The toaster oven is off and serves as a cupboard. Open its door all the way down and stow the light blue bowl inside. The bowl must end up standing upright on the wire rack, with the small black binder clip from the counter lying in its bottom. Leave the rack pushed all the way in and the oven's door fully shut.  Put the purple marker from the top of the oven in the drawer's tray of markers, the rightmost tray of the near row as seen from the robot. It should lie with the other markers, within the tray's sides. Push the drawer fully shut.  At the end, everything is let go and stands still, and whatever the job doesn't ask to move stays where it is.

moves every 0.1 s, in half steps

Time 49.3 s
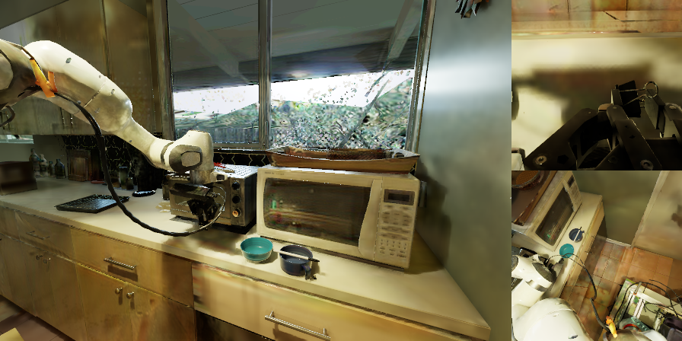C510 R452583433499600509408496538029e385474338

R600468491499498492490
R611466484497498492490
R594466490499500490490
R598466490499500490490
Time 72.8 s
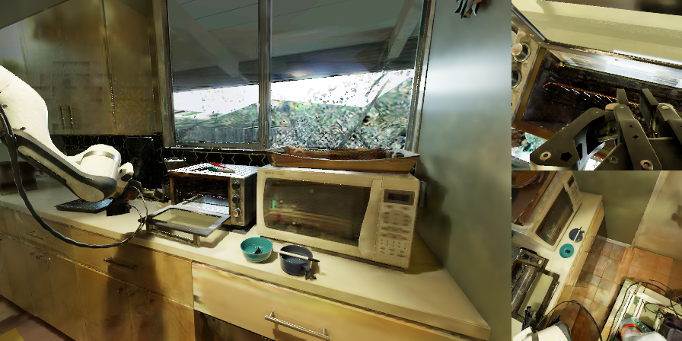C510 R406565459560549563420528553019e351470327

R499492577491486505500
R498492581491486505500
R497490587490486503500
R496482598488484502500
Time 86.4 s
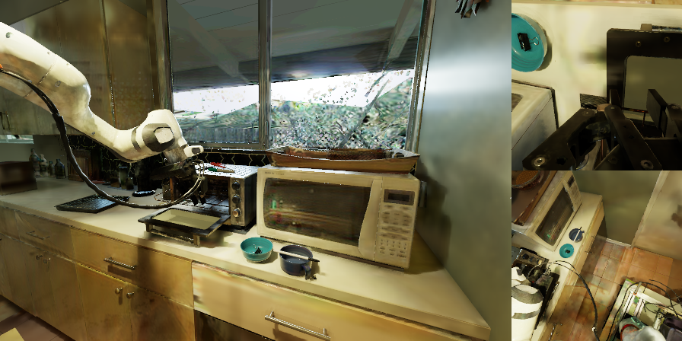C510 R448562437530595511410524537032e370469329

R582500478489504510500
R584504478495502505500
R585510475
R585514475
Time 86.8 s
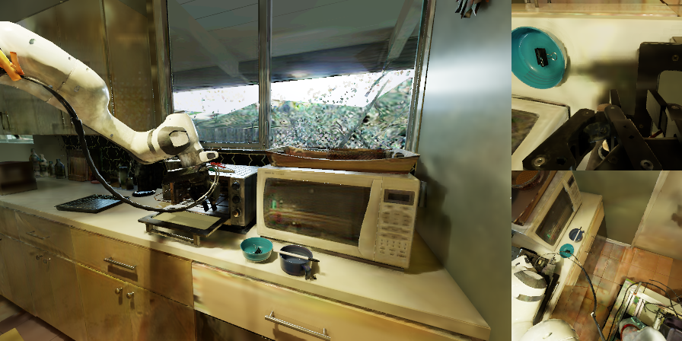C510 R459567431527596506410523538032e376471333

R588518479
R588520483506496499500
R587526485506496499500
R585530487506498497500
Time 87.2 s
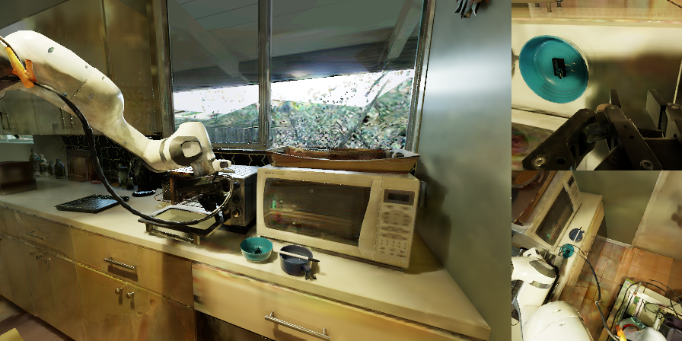C510 R470575425526596505410522537032e382472335

R579530490506498497500
R561516499506498497500
R551512505506498497500
R544508508505498495500
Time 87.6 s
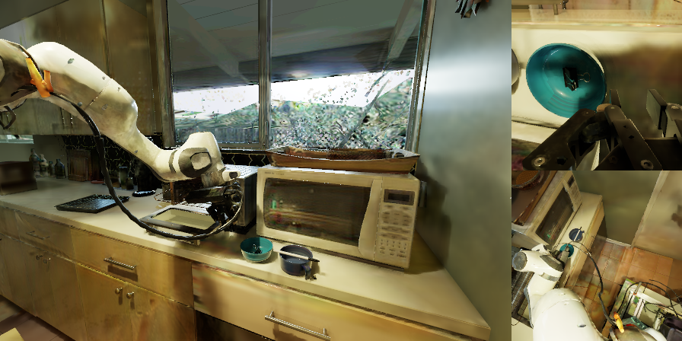C510 R477582423525597505410521538032e387474337

R540506508505498495500
R537504507503496495500
R537500505503496495500
R535494507503496493500
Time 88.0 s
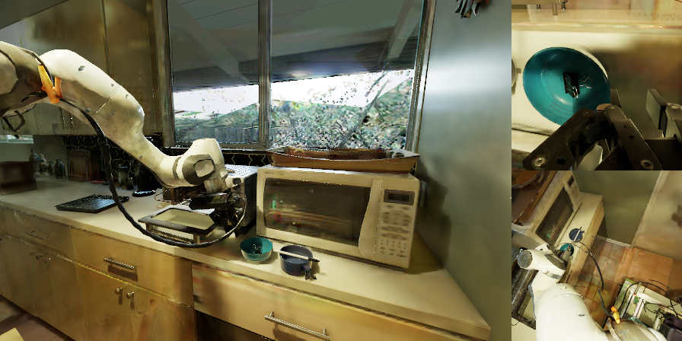C510 R479587422524597506410521538032e390476339

R533492507503498493500
R533490507503498493500
R533488505503498493500
R535488505503498493500
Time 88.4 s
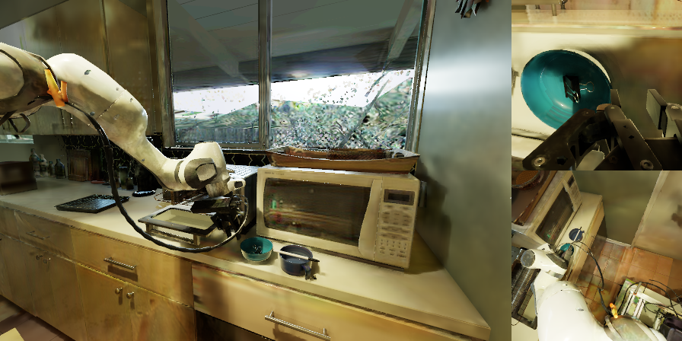C510 R480590422524597506410520538032e391476340

R531484506503498493500
R529478508503496493500
R527474508503496493500
R525472508503496493500
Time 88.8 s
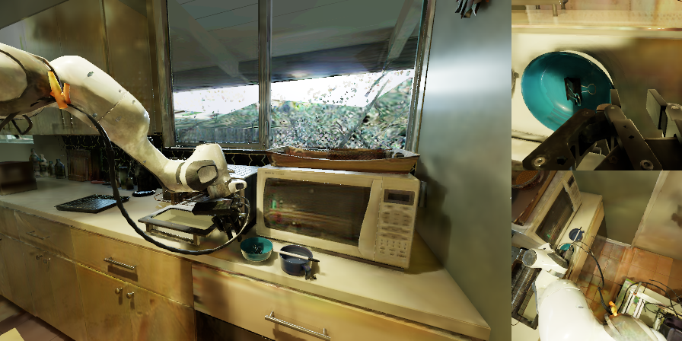C510 R481591421524597506410520538032e392477340

R524472509503498493500
R524474509503498493500
R519478507503498493500
R515484504
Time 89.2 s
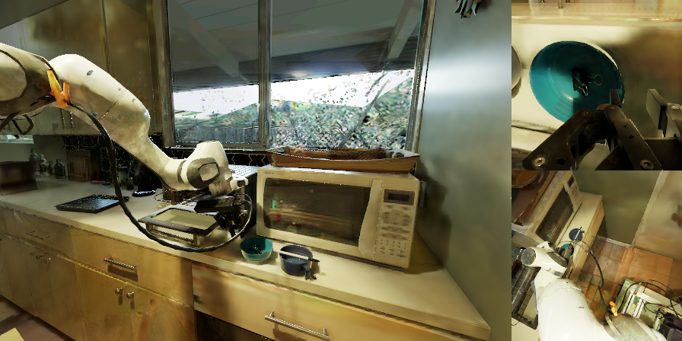C510 R484588423526596508410521537032e392477340

R506492499
R502496498
hold
hold
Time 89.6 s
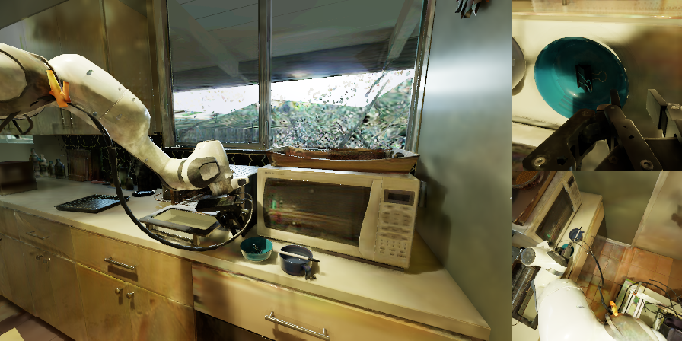C510 R485588423527596508410522537032e392477340

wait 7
R504520499
R508538503
R513550504
R513556506
R513554508
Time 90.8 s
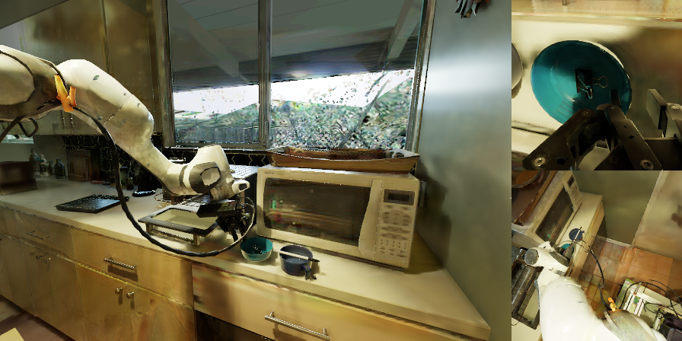C510 R486592423527596508409523536032e394478342

R513546508
R511536508
R512530510
R512528510
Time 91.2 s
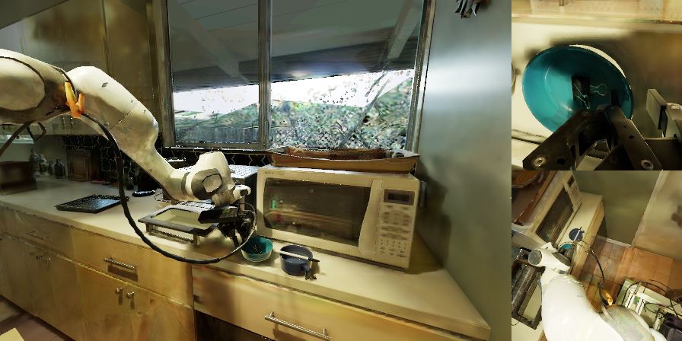C510 R486597423527596508409523535032e396480343

R514528510
R514524510
R514522510
R512520510
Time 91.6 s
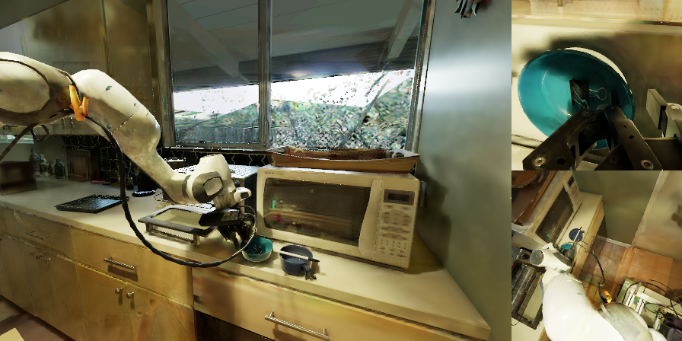C510 R487599422527596508409523535032e397480344

R512516510
R512512510
R512510510
R512510510
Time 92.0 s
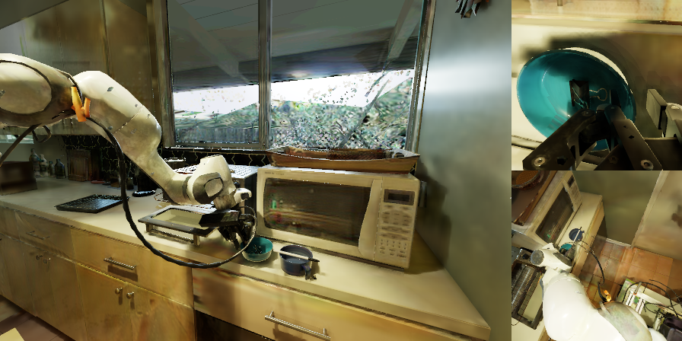C510 R487600423527596508409523536032e398481344

R510510511500504500467
R507508507500502500467
R503506506500500500470
R500502502500500500480
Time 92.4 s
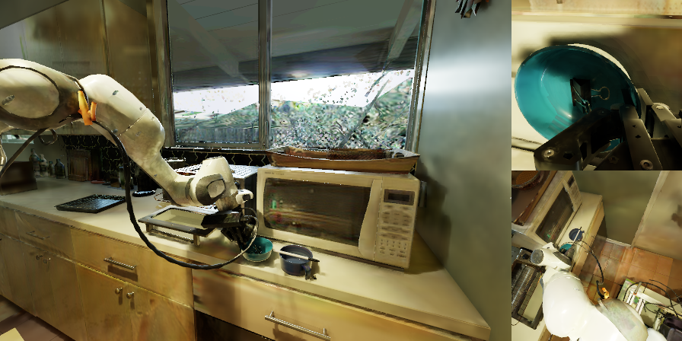C510 R489601424527596508410523537008e399482345

R498498500500500500489
R496500499500500502495
R493502497498500502495
R493502497498500502495
R493502497
R493502497
R493502497
R493502497
R493502497
R493502497
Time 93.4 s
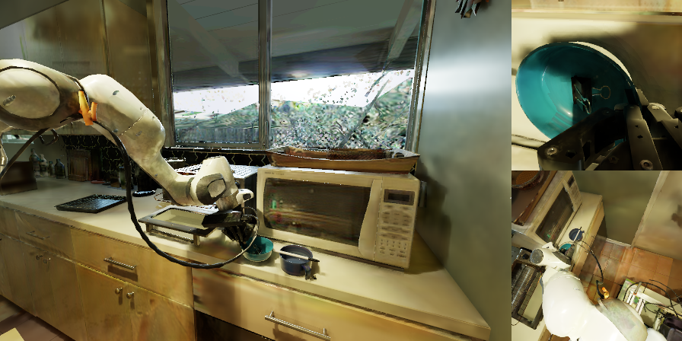C510 R489601424528596508410523537005e399482345

R493502497
R493502497
R495502497
R496502499
R496502499
R496502499
R496502499
R496502499
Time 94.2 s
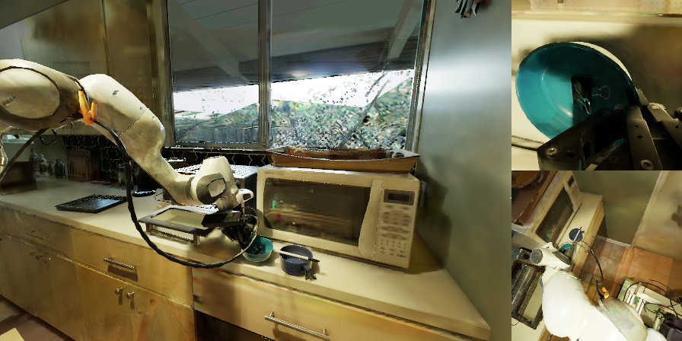C510 R489601424527596507410523537005e399482345

hold
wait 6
R477470507
R458438514
R437404525
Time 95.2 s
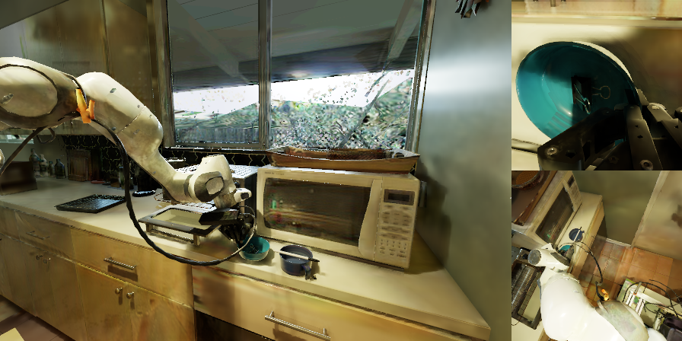C510 R484599425524597506409521537004e397481344

R430372535
R431352538505500493496
R431344538505502491496
R433348538505504491496
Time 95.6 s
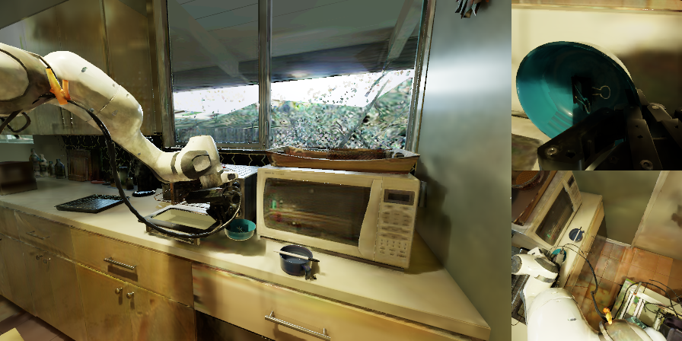C510 R471582431523597506408520534004e387475340

R433352538505506491496
R430364549505506491496
R428372559505506493496
R435398568505506493496
